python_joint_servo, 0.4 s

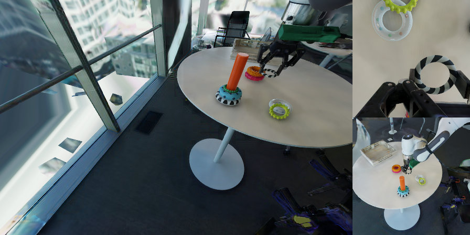R joints -29 22 17 -115 -11 137 43, 593 -136 115, 1 -3 -100, 74 67 -1, 60. Camera 356 454 378, 59 -37 -72, -52 -85 1
arm.servo_j([-0.505, 0.380, 0.302, -2.012, -0.197, 2.392, 0.747])
arm.gripper.move(0.060)

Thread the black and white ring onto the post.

arm.servo_j([-0.431, 0.251, 0.350, -1.838, -0.100, 2.084, 0.905])
arm.gripper.move(0.020)
